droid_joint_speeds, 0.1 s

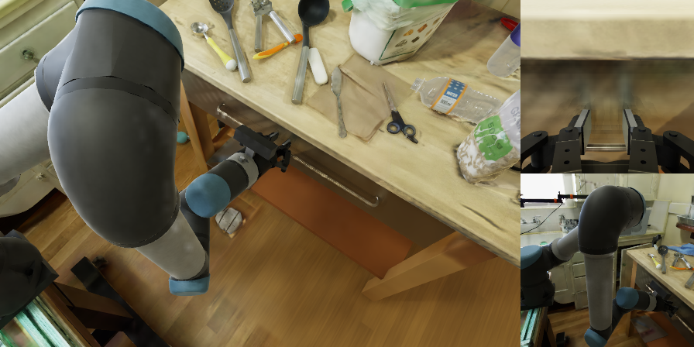R joints -227 -32 122 -231 -46 -29, 608 -202 -90, 89 6 -45, 7 -100 0, 29. Camera 232 -451 612, 35 29 -89, 64 -76 1

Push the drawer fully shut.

[0.01, 0.00, -0.01, 0.01, -0.01, 0.01, 0.66]
